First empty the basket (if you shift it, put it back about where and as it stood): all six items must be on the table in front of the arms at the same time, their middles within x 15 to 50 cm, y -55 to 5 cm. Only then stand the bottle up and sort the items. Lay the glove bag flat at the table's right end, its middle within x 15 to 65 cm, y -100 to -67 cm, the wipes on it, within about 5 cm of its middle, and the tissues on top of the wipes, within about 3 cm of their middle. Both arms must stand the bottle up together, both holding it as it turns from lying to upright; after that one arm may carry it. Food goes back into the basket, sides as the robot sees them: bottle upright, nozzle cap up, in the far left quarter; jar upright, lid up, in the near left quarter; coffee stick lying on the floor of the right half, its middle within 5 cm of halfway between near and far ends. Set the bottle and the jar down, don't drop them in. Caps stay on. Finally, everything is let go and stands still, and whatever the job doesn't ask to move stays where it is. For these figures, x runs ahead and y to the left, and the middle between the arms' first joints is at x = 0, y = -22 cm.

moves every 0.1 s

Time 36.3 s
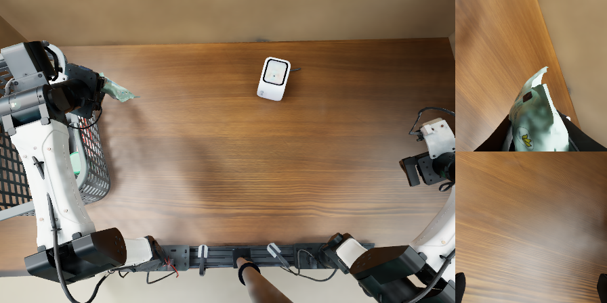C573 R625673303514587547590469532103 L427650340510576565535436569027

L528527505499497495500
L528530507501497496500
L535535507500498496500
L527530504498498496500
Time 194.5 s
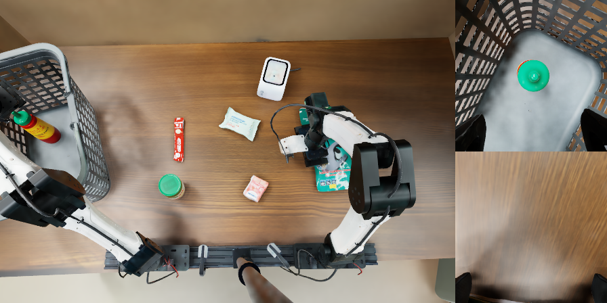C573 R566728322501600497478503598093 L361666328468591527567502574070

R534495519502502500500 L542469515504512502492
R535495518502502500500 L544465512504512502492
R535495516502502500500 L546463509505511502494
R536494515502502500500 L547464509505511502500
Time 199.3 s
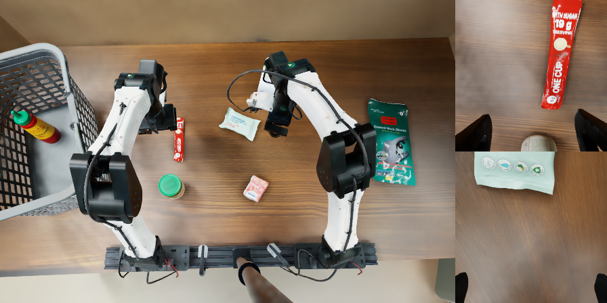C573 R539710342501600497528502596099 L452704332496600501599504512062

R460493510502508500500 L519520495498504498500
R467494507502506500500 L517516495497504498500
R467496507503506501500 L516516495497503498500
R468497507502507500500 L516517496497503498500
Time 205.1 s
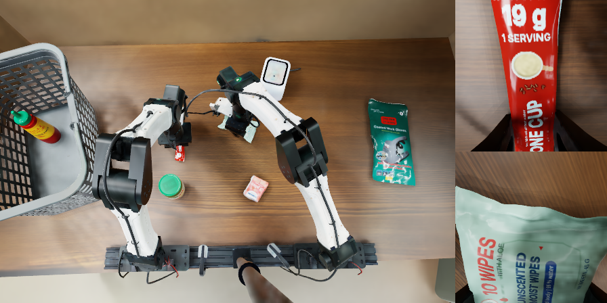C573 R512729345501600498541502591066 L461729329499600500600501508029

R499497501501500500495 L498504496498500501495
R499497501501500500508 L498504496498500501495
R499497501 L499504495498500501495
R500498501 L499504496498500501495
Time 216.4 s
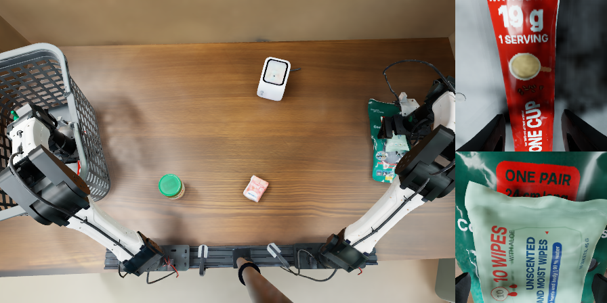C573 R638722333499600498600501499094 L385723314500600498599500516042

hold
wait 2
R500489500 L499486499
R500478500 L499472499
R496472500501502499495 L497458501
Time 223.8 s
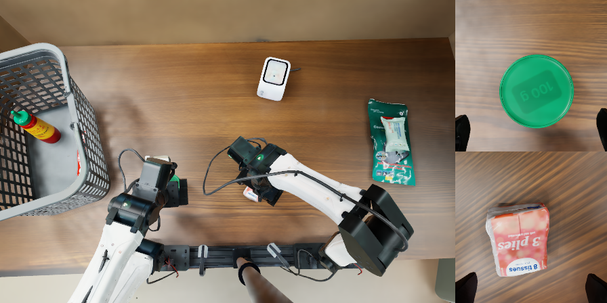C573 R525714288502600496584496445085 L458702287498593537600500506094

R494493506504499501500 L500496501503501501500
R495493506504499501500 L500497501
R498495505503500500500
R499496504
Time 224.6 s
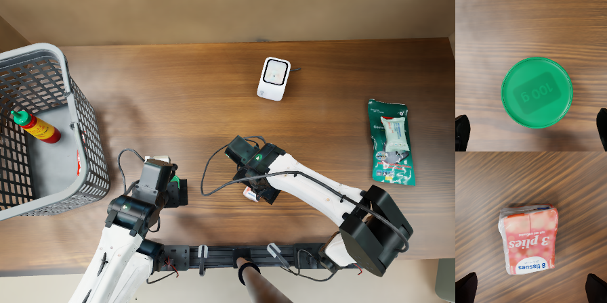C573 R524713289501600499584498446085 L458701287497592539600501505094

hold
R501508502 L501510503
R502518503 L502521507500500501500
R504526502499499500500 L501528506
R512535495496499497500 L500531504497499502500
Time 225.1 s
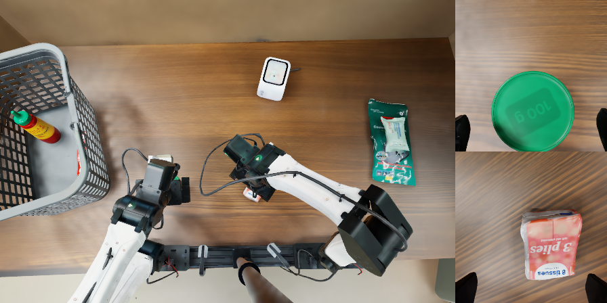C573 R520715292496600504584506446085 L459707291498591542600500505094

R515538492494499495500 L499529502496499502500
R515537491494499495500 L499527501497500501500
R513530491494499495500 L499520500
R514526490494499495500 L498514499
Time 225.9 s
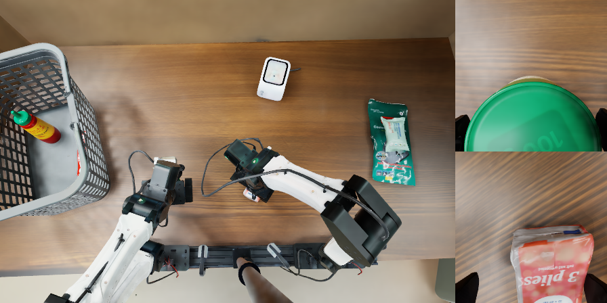C573 R521723293497600503584504446081 L460716292497591540600501505091

R513515491495499496493 L499503499498500500493
R513514491495499496493 L498502499498500500493
R513514491495499496493 L498502499498500500493
R510511493496499497493 L499502499499500500493
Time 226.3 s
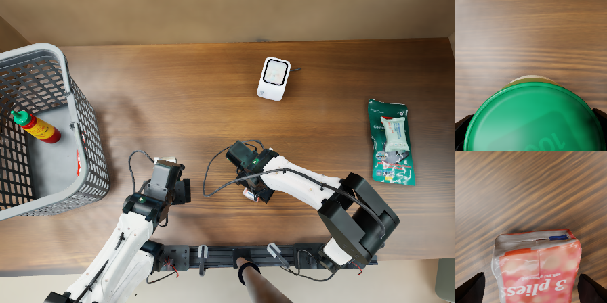C573 R523726291500600500585500447071 L459717291496592539600502505081

R505506496498500499493 L500501500499500500493
R501502498499500500493 L500500500499500500493
R500501498499500500493 L500500500499500500493
R500500499499500501493 L500499500500500499493
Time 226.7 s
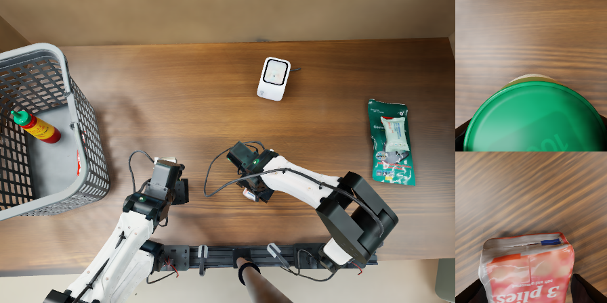C573 R524727291501600499585499447062 L459717291496592539600502505071

R500500499499500501493 L501498501500500499493
R500500499499500500493 L501498501500500500493
R499500499500500500493 L501498501501500500493
R499500499500500500493 L501498501501500500495
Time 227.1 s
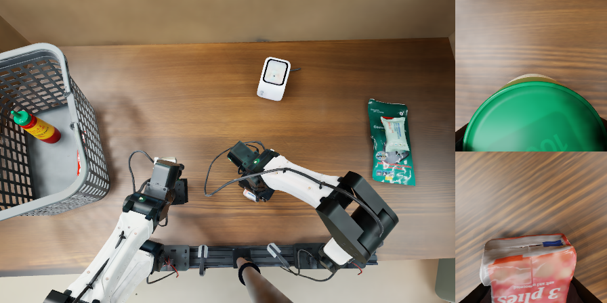C573 R524727291501600499585499447050 L459717291496592538600502505067

R499500499500500500493 L500499501500500500495
R499500499500500500493 L500498501501500500506
R499500499500500500493
R499500500500500500493
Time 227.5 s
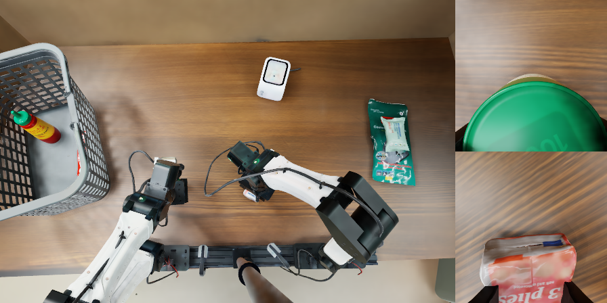C573 R524727290501600499585499447042 L459717291496592538600502505067

R500500500500500500493
R500500500500500500493
R500500500500500500495
R500500500500500500495
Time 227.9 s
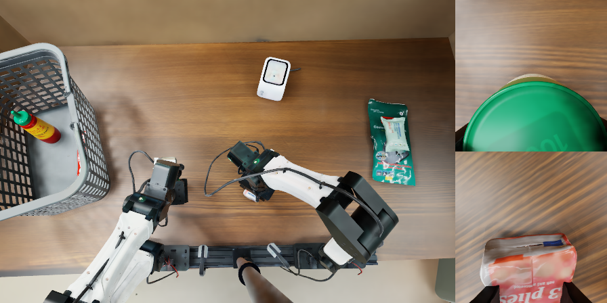C573 R524727290501600499585499447041 L459717291497592539600502505067

R500489500500501500506 L500486501
R500479500 L500474501
R498466502 L501456506
R490453510504500505500 L503444511505499499500
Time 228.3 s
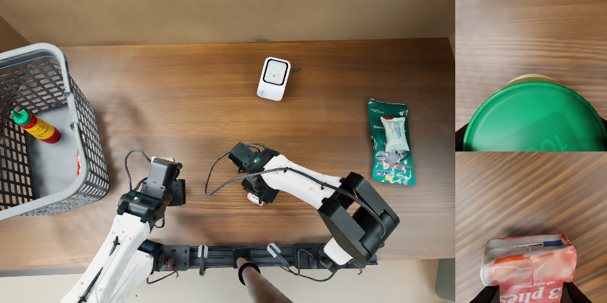C573 R527723287506600493584491447041 L458709289496594535600503505067

R486448514507500507500 L503445511505499499500
R487451513507500507500 L503450510504499499500
R490465510505500505500 L502469508503500499500
R491477509505500505500 L502484507503500499500
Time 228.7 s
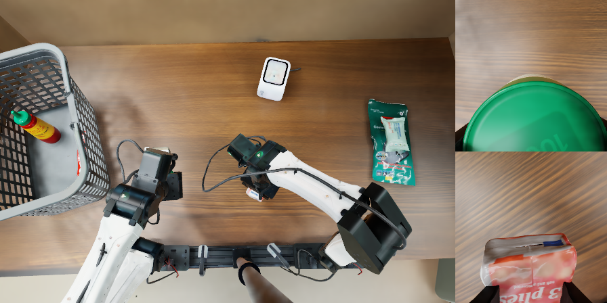C573 R526713289504600495585494447041 L459696291496593538600502505067

R492484508504500504500 L502495504
R493486507504500504500 L501496503
R493486507504500504500 L501496503
R493486507504500504500 L501496503
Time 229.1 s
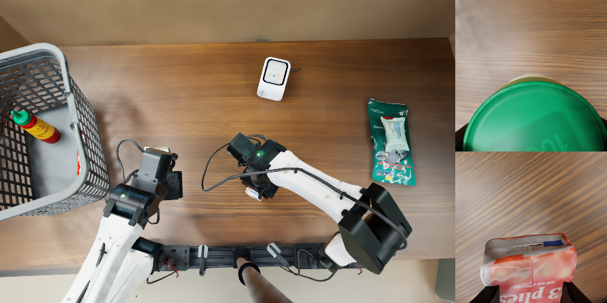C573 R525712290503600496585496447041 L459695291496592538600502505067

R494487506504500503500 L501496503
R496491504502500502500 L501498502
R499496502
hold
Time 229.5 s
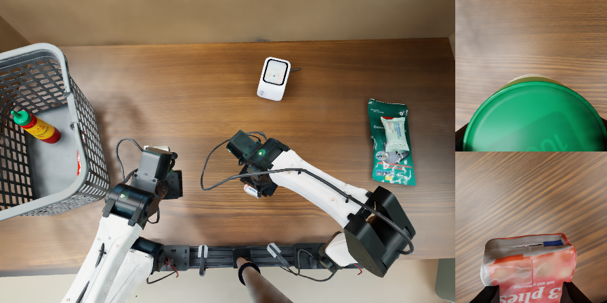C573 R524709291500600499585499447041 L459694292497592539600501506067

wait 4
R510497504500499500500 L496486503500497500500
R521494507500497500500 L491472507500494500500
R528492510501496500500 L488462511502491500500
R530493510500494500500 L485460512502489500500
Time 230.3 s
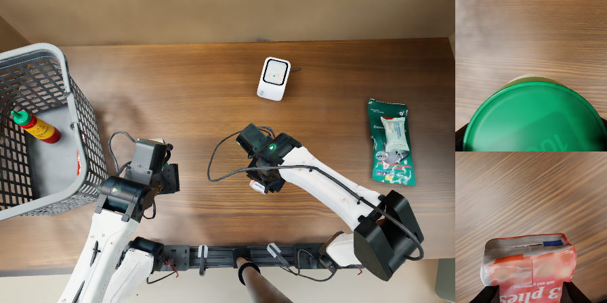C573 R529706294499600500585501447041 L457685293495592538600501510067

R531496507499492499500 L484462510501489500500
R524501502498493498500 L487474508501491501500
R524501502498492498500 L486474508501491501500
R528501503498492498500 L484471507499490501500
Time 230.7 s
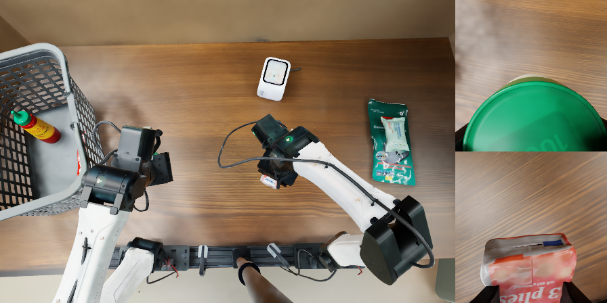C573 R536703297499600500587501450041 L454674296492593537598501518067

R534500506498492499500 L482463511501489501500
R526501503499493499500 L486472509502491501500
R526502502498492499500 L484473508501491501500
R529503502497492498500 L481472506499489501500
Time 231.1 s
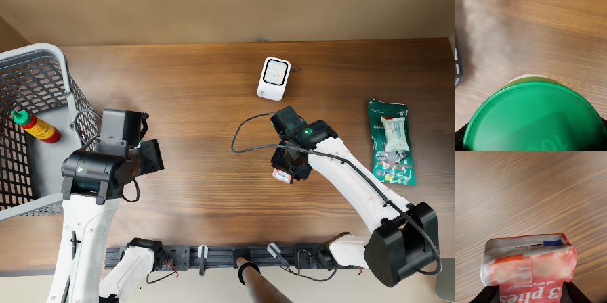C573 R545702301499600501589502454041 L450663299489592536596501526067

R534503504497492498500 L478465510500488501500
R525503502498492499500 L483475507501491501500
R524502503499491499500 L479477506501490501500
R527502505499492499500 L474477504499489501500
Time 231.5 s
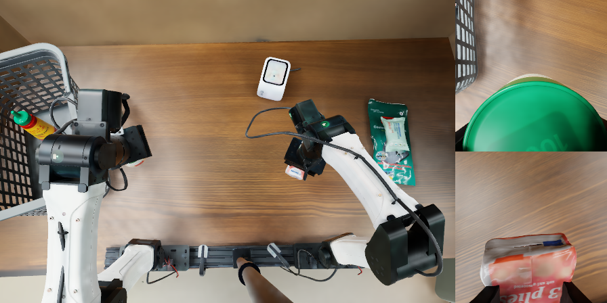C573 R554701303499600500591501458041 L444653301485592535593501536067

R533502507499492499500 L469471507500487501500
R525502505499493499500 L477480505500491501500
R524502506499492499500 L474484503502492501500
R526502508499492499500 L467486501503491502500
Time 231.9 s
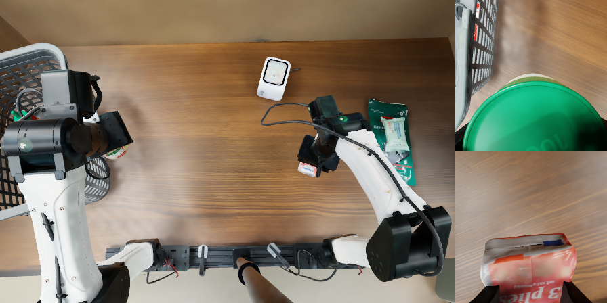C573 R561701305499600500592501461041 L437645303481592535589501546067

R532502511499492500500 L461483501504489502500
R523503508498492500500 L472489500502493501500
R523506508497492499500 L472495499500495501500
R525507509497492499500 L467499498499494500500
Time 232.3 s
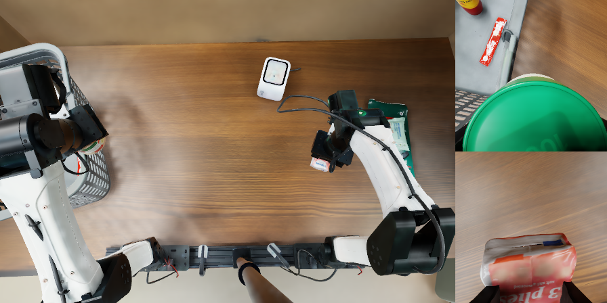C573 R571700309499600502594501465041 L424640304474589537582500557067

R532507511497492500500 L459499497499493500500
R524507507497493500500 L470500498499496500500
R523508507497492500500 L471503498498497500500
R525508508497492500500 L467505497498496499500
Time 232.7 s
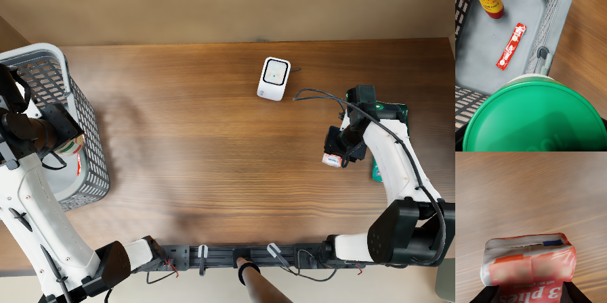C573 R580699312499600502595501469041 L412639302471590534576500565067

R531508511497493500500 L459506496497494499500
R523508507497493500500 L470506498497496499500
R523508507497493500500 L471509498497497498500
R526508508497493500500 L468512497498496497500
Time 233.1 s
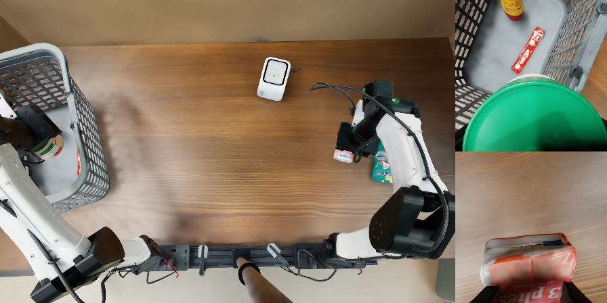C573 R587699315500600502596501472041 L402641302470591529572502569067

R532508510497493500500 L461515496497494497500
R524509507497493500500 L471513499498496498500
R524509507497493501500 L473517501499497499500
R527509508497493501500 L472521499501496499500
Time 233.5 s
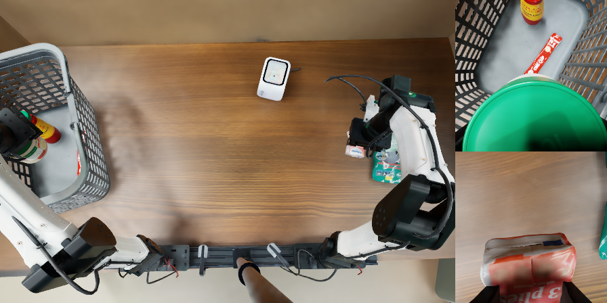C573 R597699319500600502597501476041 L389645301468591525566502575067

R532510510497493501500 L468530496499495498500
R523511506496494501500 L479529495498496496500
R523511506496493501500 L483534497498497496500
R526510508497493500500 L483539498498497497500
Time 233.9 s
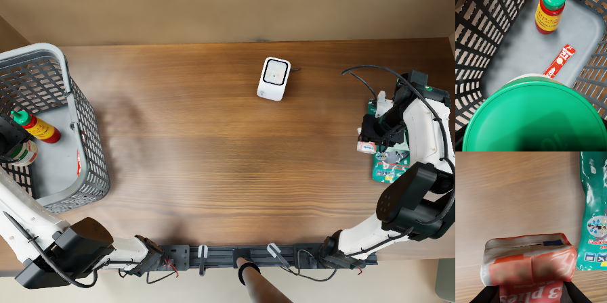C573 R605699322500600502598500480041 L380653300466591524561502579067

R533511510497493500500 L481545496498496497500
R524511506497494501500 L488534494498497497500
R524513506497494501500 L492535494499497497500
R526512507497493501500 L492539496499497498500
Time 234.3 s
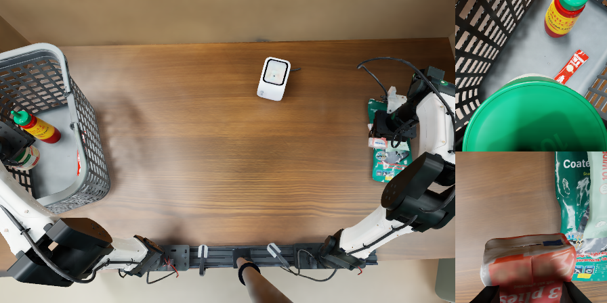C573 R614699326500600502599500485041 L374664301466591522558502581067

R532513509497493501500 L492546495499497497500
R524514506496494501500 L497534493499497498500
R524515506496494501500 L497534493499497498500
R526515507497494501500 L495538494500496499500
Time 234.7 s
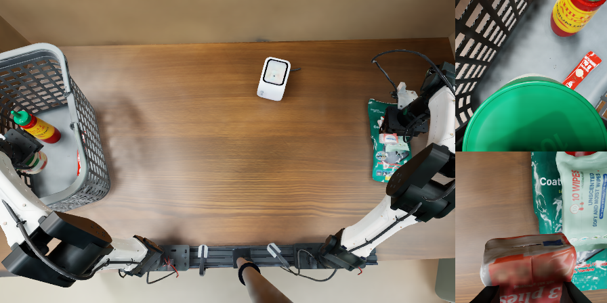C573 R622699329500600502599500489041 L371676302466592521557502582067

R532516508497494501500 L494544494500495498500
R525516504497495501500 L498535492499496497500
R520517504497495502500 L498537492499496497500
R518518504496495502500 L495543494499496497500
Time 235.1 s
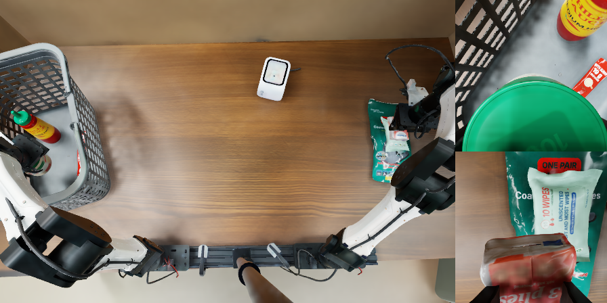C573 R630700332501600502600500492041 L369685302464591522555502584067

R521520506497495501500 L495553493498495496500
R516520502496496501500 L499543492497496495500
R514523500496496502500 L501540491497496496500
R513524501496497502500 L499535492498496498500
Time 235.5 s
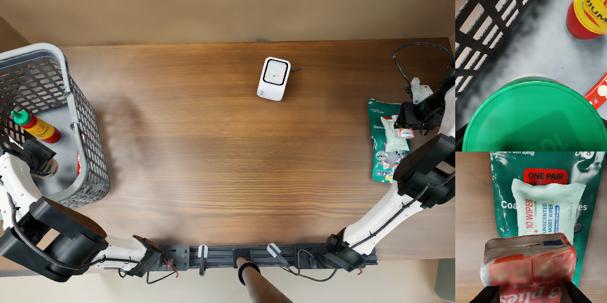C573 R635702334501600503600499496041 L367695303464591521553501585067

R511524500497497502500 L500531491498496497500
R508526498496498502500 L502533488497497496500
R506526497496498502500 L502530489498497497500
R506528498497499501500 L502529490498497497500
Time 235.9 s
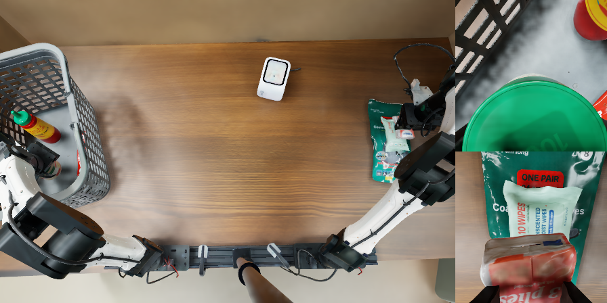C573 R636705335500600502600500497041 L366701303464591521552501585067

R505526498497499501500 L504524490497498497500
R502527494495499502500 L504523490497498497500
R500529491494499503500 L504521490498498498500
R500531491494500504500 L504522490498498497500
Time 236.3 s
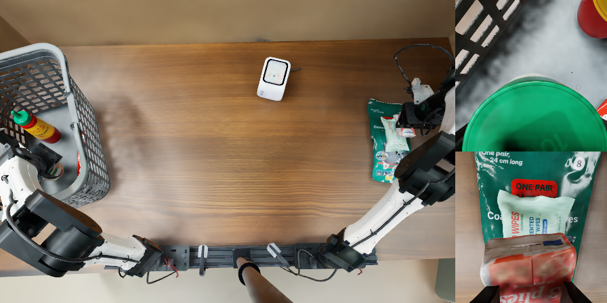C573 R638706336502600504600498497041 L366705303464591521552501585067

R499533491494500504500 L505523490497498497500
R499533491494500504500 L504523490497498497500
R499532491494500503500 L504522490498498497500
R499529490494500503500 L504519490498498497500
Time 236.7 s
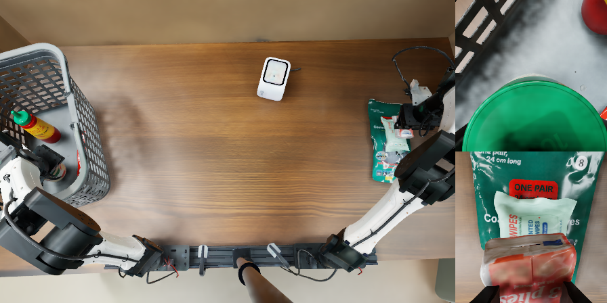C573 R638708336502600504600498497041 L366708303465591521552501585067

R498527490494500503500 L505516490498498497500
R498526491494500503500 L504514490498498498500
R499525491495500503500 L504513490498498498500
R499524491495500503500 L504513490498498498500
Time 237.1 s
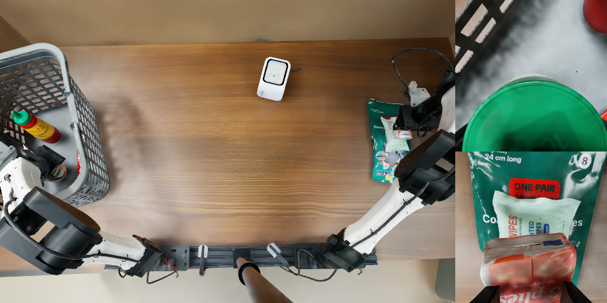C573 R638710336501600503600499497041 L366709302465591520552501585067

R498520491495500503500 L504513490498498497500
R500512495497499502500 L503510492498498498500
R501504498 L502506496
R501501500 L501503498
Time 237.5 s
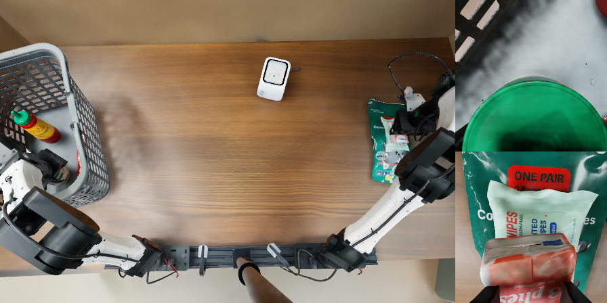C573 R637714334499600499600501498041 L367711300466592519551501586067

L500502499
L501502499
L501502499
L501502499
L501502499
L501502499
L501501499
L501501499
L501501499
hold
R500500500500500500530 L501501499499500500526
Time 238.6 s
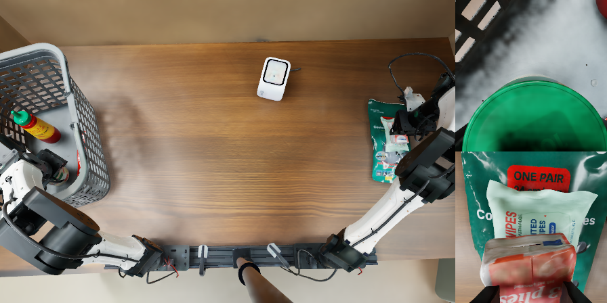C573 R638714334499600499600501498041 L367711300466592519550501586067

R500500500500500500530 L501501499499500500526
R500500500500500500516 L500500501500500500514
L500498502
L500498502
L500498502
R500491500 L502486501
